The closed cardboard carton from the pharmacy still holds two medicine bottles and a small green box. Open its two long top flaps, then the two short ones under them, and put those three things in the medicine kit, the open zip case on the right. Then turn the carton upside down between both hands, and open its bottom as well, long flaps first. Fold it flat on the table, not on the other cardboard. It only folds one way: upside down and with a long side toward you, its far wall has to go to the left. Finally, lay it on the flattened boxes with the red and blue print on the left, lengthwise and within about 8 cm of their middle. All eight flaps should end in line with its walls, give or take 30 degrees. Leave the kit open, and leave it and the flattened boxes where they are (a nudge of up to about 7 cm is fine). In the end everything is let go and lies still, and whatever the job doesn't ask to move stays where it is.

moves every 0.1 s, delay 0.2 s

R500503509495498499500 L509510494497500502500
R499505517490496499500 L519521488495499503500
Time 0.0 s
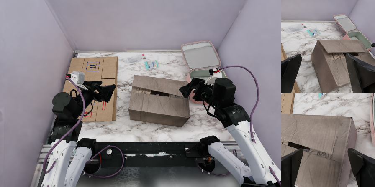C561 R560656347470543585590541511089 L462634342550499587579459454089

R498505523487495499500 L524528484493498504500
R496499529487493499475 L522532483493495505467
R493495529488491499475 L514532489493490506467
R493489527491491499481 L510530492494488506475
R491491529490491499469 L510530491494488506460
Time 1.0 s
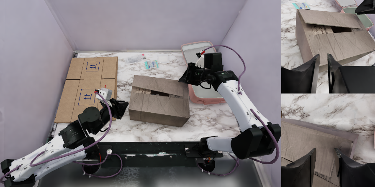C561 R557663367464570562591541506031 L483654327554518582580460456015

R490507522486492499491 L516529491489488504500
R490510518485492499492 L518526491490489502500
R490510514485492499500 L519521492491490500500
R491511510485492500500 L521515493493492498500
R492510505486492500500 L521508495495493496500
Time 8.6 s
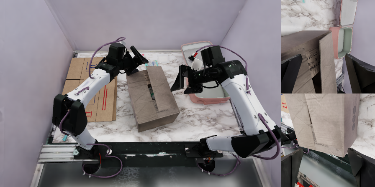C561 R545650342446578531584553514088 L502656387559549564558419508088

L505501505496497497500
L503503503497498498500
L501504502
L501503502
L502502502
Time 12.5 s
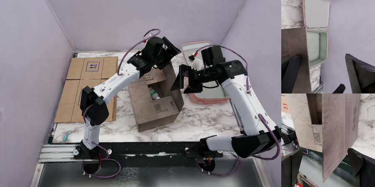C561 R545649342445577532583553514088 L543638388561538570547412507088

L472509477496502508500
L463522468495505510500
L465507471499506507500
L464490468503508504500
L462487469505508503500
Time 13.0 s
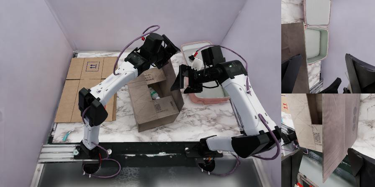C561 R545649342445577532583553514088 L541635385560542568550414509088

L459495466504509504500
L468497472504508504500
R498488499502500500500 L469496472504509503500
R495475499503501500500 L469498471504510504500
R493462499504501500500 L463503466503511505500
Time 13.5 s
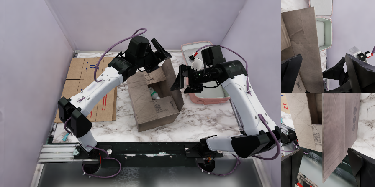C561 R545649342445577532583553514088 L527632373565542563553415502088

R493463499504502500500 L468502471503509504500
R489470499502502500500 L467501468503509504500
R485478497500502499500 L467505466502510505500
R480475497500501500500 L463511463501511507500
R484478500 L469511469500509507500
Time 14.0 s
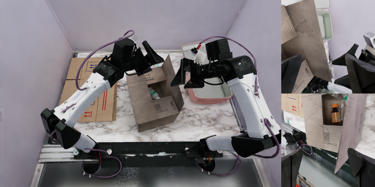C561 R542637342442573537582554520088 L517628364571539559553416491088

R480490501501502500500 L469511467500510507500
R474504502500501500500 L468513464500511507500
R465511503501499500500 L463518461499511508500
R471511508 L468516466498509507500
R473516514501503499500 L469513464499510506500
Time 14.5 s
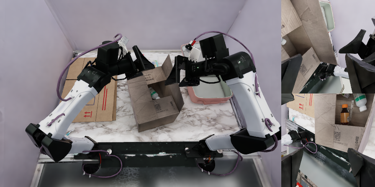C561 R533631339439571536579555526088 L506626354575538554554418482088

R472521518500504499500 L469515463499511506500
R468529518499503497500 L465519460498512507500
R473526517499503497500 L471518465497511507500
R475526518499505497500 L472516463497512506500
R477527519498506497500 L471518461497513506500
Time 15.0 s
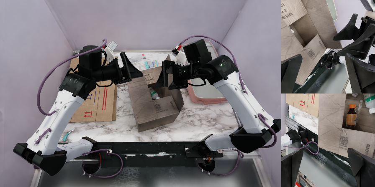C561 R523638339438572532579555529088 L493625344578539549556421474088

R475531519497507496500 L467517459497513506500
R478529517497506496500 L472514462497511505500
R484529516497506497500 L477513462497512504500
R489525514498505499500 L482511465496511504500
R492522512499505500500 L483509469497510503500
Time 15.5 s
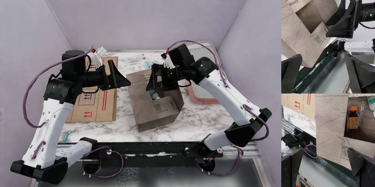C561 R515647342442576530581553525088 L482626334580542543557425467088

R492521512499505500500 L485506471498509502500
R493518511499504500500 L488505472498509501500
R493515511499504500500 L490504475497508501500
R494513510499504499500 L493503477497507501500
R494514510499504499500 L494504478497506500500
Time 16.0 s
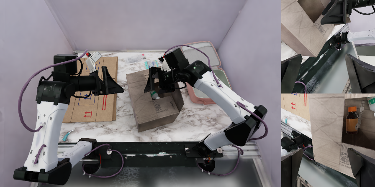C561 R513654344443577529582553523088 L476628328581545538557427463088

R495515509498504499500 L494505480496506500500
R495516508498503499500 L493506481495505500500
R496513508498503499500 L495504483496505499500
R496510507499503499500 L498504485495505499500
R496508507499503499500 L501504488495504498500
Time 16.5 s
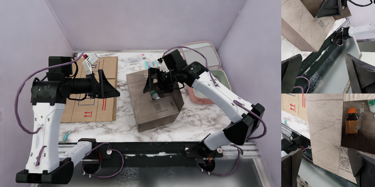C561 R512657345443577529582553522088 L473627325582546536557429460088

R497507506499503499500 L502504489495503498500
R497507506499503499500 L502503490495503498500
R497507506499503499500 L501503490495502498500
R498506505499503499500 L501503491495502498500
R499504504 L501503494496501499500
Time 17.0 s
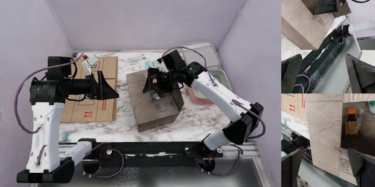C561 R512658345443577529582553521088 L472628323582546533556429459088

R500502502 L500502497
L500502499
hold
hold
hold
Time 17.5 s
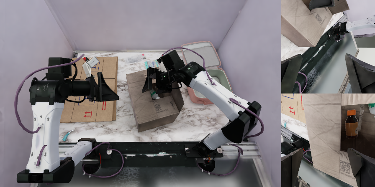C561 R511659347444578529583553519088 L473628321583546530555426460088

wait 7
R491511502
R483523506
R480527507
R476532511
R474530515502501502500
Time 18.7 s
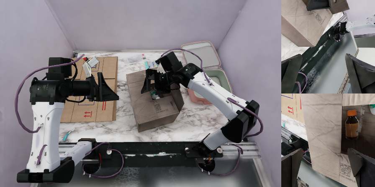C561 R509663346444578528583552519088 L473628321583546530555426461088

R476523515503501503500
R480501511503501504500
R484478507504501506500
R488456505506502509500
R490442505507502511500
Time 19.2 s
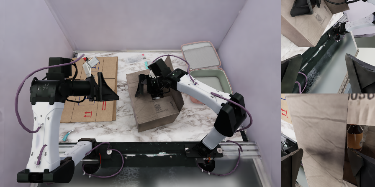C561 R502674348445579526584551520088 L473628321583546530555426461088

R494447503506501510500
R491443499507501513500
R486437495509501516500
R483436494510500517500
R472434491510500518500
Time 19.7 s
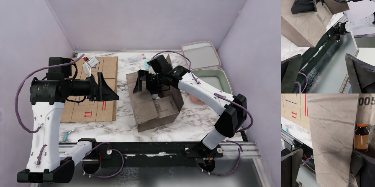C561 R499666349441575530581555520088 L473628321583546530555426460088

R464436490510499518500
R464443492508500517500
R461452493507501513500
R458460495505502510500
R465468499504502508500
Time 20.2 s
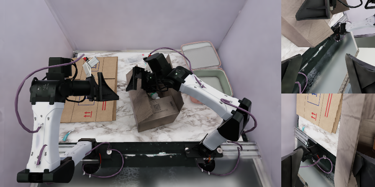C561 R490652344431564534572564526088 L473628321583546530555426460088

R477462502503502506500
R493454506502503504500
R498449507502503504500
R516460506506499501500
R534482504508495496500
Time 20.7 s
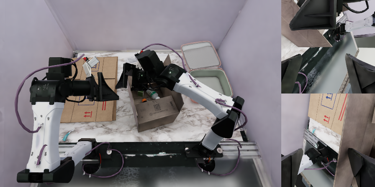C561 R479641343427559536568567528088 L473628321583546530555426460088

R545497505509492492500
R552493506512489493500 L515500503502504501500
R552485503515486494500 L529500506504508503500
R549483500516484495500 L542499509506511504500
R535487497512486496500 L531497511506507503500
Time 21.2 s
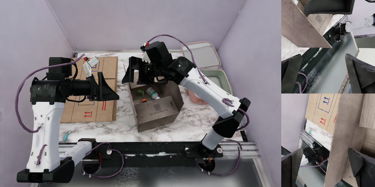C561 R489637347429559538570562536088 L474629321584546529555427460088

R534490497512486496500 L529498519505505503500
R535492499512485495500 L531497521505506504500
R542492501513484494500 L539496522506510505500
R535489500511487496500 L531493516507508503500
R535488499511486496500 L529494517508507501500
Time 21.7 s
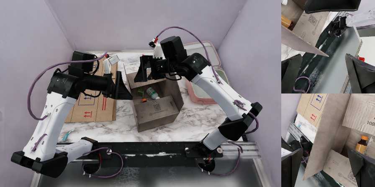C561 R502635350428559537568551552088 L488631324585551516552430451088

R535487498512485496500 L530495516509508500500
R540485501514483496500 L539496517510511500500
R533482500512487498500 L532496514509510499500
R533479499514485498500 L529504514511509498500
R534478499515484498500 L527508513514509496500
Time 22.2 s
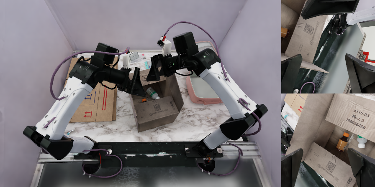C561 R515637355429561534565541564088 L501634329584554505548433443088

R540478502516482498500 L533512513516511495500
R545481506517482497500 L533526514514512497500
R543485505516481497500 L530534517512511498500
R539491504515480496500 L525537517512510498500
R525495500511483497500 L518522513511507497500
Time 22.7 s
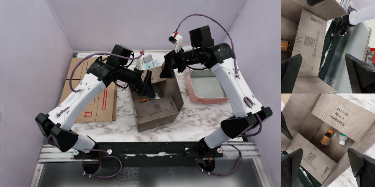C561 R530634360428560534558527577088 L512642333585553500539437433088

R524499501510483497500 L516522512511508497500
R525501501511483497500 L515523512511509498500
R532501505513483497500 L516533513510511499500
R526498503511486499500 L513528509507509500500
R524503503512485498500 L509515505506507499500
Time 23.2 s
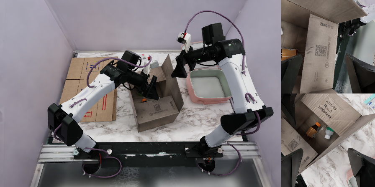C561 R542636363427561531547512587088 L517654337584554497535442426088

R524508503514482498500 L506500501505505497500
R523509503514483498500 L505492499506504496500
R523522503513483498500 L504492498504504496500
R517530501513483498500 L504493497504504497500
R513530500513483498500 L503493497503503497500
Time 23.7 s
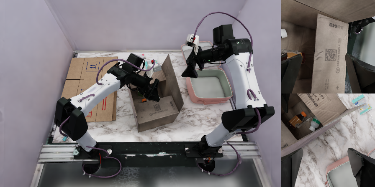C561 R554639368428561531536495593088 L519662340583556495533444424088

R508521501515485500500 L502494497502503498500
R504507502517487501500 L501494498
R500502500516489502500 L500495499
R498499499514490503500 L500495499
R498497499512492503500 L500496500
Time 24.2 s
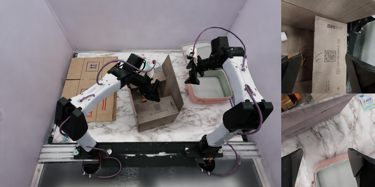C561 R559655368427564525521487597088 L520661339584555494529446421088

R498495498510493504500 L500496500
R498495498509494504500 L500496500
R498494497508495504500 L500496500
R498494497508495504500 L500497500
R498493496507496504500
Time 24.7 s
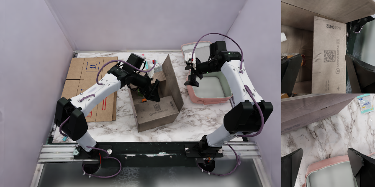C561 R559660369427564525514478597088 L520661339584554493528446421088

R498491496506496504500
R498489496505497505500
R498487496504498505500
R498487495503498505500
R497487494502498505500
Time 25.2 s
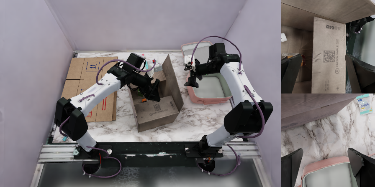C561 R559662370427563525511474596088 L520660339584554493528446421088

R497487494502498505500
R497488494502499504500
R498491494501499503500
R498495495
R499500497
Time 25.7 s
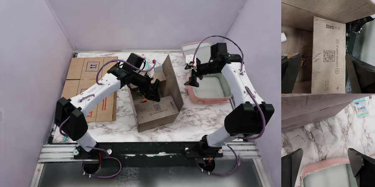C561 R559659369425560527511471595088 L520660339584554493528446421088

R500503499
R501503500
R501503501
R501502502
R501502502
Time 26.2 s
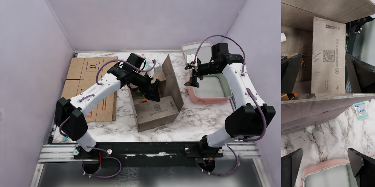C561 R559658368423559526511472595088 L520660339584554493528446421088

R501502502
R501502502
R501502502
R501502502
R501501502
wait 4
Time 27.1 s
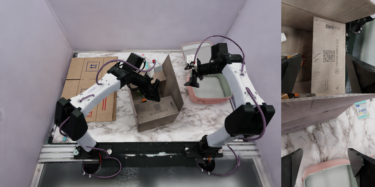C561 R559659368423559525511473596088 L520660339584554493528446421088

L512508498
L524517496
L525518497
L530528499
L532538503499497502500
L527540506498497503500
L531542503498497503500
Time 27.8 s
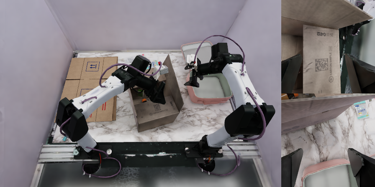C561 R559658368423559526511472596088 L528660335585552492525447419088

L533540504499497502500
L527535505499497502500
L519518501499498500500
L508504498497497500500
L503490497496497498500
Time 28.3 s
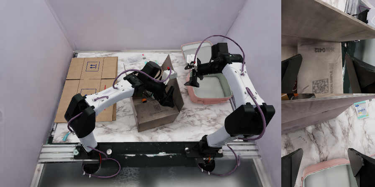C561 R559659368424559526511472596088 L539666335586551492524447419088

L501476497497498494500
L501474498498499494500
L502464491499500489500
L503457484499500486500
L504459481499501485500
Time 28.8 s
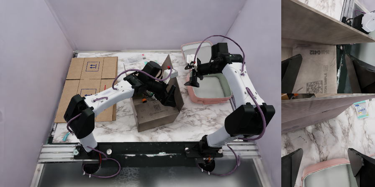C561 R559659368424559526511472596088 L540662333587548493525443421088

L506465472499501485500
L509473467498501487500
L510484469498501490500
R494486502502498499500 L511489471498500494500
R489473505504496497500 L511493476500497496500
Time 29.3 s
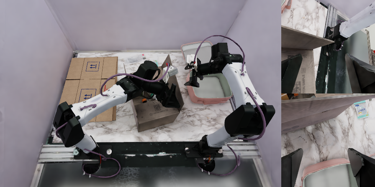C561 R559659368424559526511472596088 L541647323594533491514440421088

R486463506505494495500 L511498477500496498500
R478457503505492495500 L508485486500496499500
R473456498504491494500 L505470497500495500500
R469463494502493495500 L489472513503494501500
R467471492501495496500 L474480519505493503500
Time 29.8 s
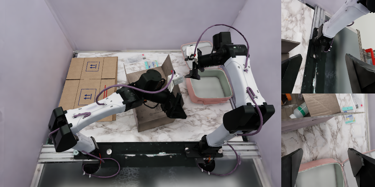C561 R555644372425559528505462592088 L545641310595529488509438422088

R468481490498497496500 L460500523505493507500
R478492493496500497500 L467509520504494507500
R475502496496501497500 L466510517506496507500
R470512496495501497500 L465512514506497507500
R461515497496500497500 L458513517507496508500
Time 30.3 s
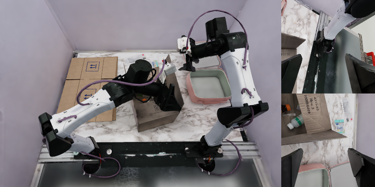C561 R544631371425560527495455589088 L536630316596529497515442420088

R468513500498500498500 L466512514506497506500
R472522505499501498500 L465513512506497506500
R473529507499501497500 L464516510506497507500
R467535506500499497500 L458518514506495508500
R472521504502499498500 L467517512505495507500
